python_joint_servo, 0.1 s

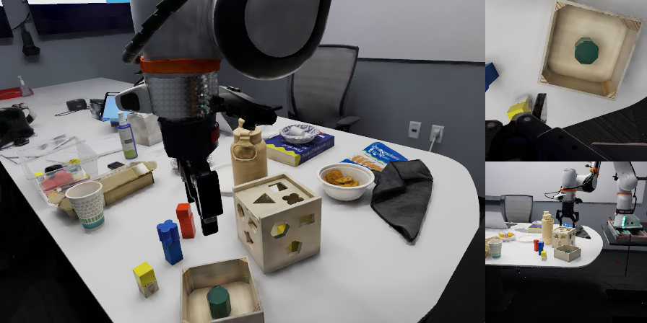R joints 4 21 35 -129 -24 146 -13, 420 346 212, 3 -1 -100, -93 36 -3, 87. Camera 78 555 481, 68 -60 -42, -69 -72 -8
arm.servo_j([0.072, 0.362, 0.606, -2.253, -0.410, 2.551, -0.235])
arm.gripper.move(0.087)

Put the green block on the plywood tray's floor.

arm.servo_j([0.044, 0.361, 0.629, -2.257, -0.377, 2.535, -0.286])
